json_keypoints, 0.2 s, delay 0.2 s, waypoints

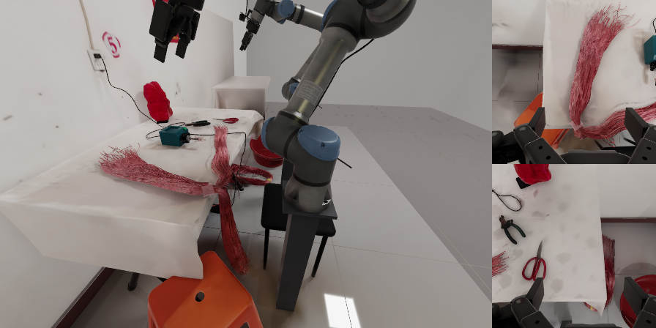R 380 -479 1148, 48 -2 -88, -2 -100 2, 87. L 378 463 1138, 47 -4 -88, -2 -100 4, 88. Camera 121 932 1159, 14 -84 -52, -99 -16 0
{"right": {"points": [322.1, -475.9, 1253.5, 380.7, -425.1, 1147.4, 378.9, -532.2, 1149.3]}, "left": {"points": [321.6, 467.7, 1244.0, 377.0, 408.8, 1140.3, 378.7, 516.3, 1135.9]}}

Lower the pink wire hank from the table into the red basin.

{"left": {"points": [346.6, 481.3, 1162.5, 389.8, 421.8, 1053.5, 389.0, 529.2, 1047.7]}}
